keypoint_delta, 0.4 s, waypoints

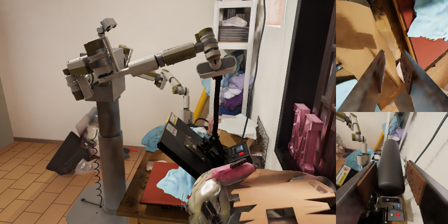R 225 244 1143, 25 41 88, 95 -25 -15, 42. L 113 718 1496, -2 89 -45, -52 -40 -76, 22. Camera 905, 0 34 94, 100 0 0

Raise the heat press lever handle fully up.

R507498500503500498495503500 L499501499500498497505501504
